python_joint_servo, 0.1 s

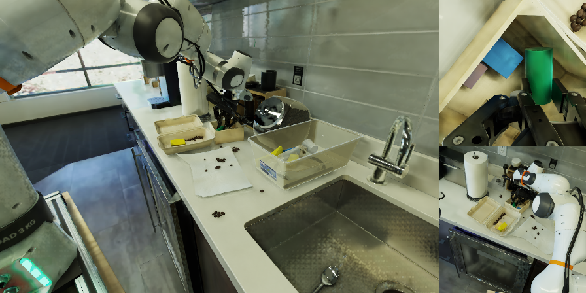R joints 4 65 13 -61 9 123 -5, 734 228 207, -9 33 -94, -15 93 34, 29. Camera 82 -448 593, 61 65 -46, 71 -70 -6
arm.servo_j([0.072, 1.132, 0.221, -1.057, 0.159, 2.148, -0.090])
arm.gripper.move(0.029)

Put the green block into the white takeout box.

arm.servo_j([0.111, 0.885, 0.169, -1.274, 0.130, 2.162, 0.094])
arm.gripper.move(0.000)
